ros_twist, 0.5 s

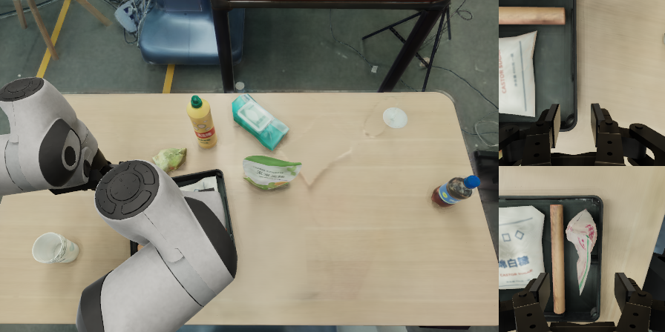R 336 108 253, -1 0 -100, -96 -27 1, 55. L 459 338 164, -17 -5 -98, -27 96 0, 28. Camera 246 -32 893, 38 5 -93, 8 -100 -2

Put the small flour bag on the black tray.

right_twist: {linear: {x: 0.001, y: 0.003, z: 0.000}, angular: {x: 0.00, y: 0.01, z: 0.00}}
right_gripper: {position: 0.055}
left_twist: {linear: {x: 0.001, y: 0.000, z: 0.001}, angular: {x: 0.00, y: 0.00, z: 0.00}}
left_gripper: {position: 0.028}
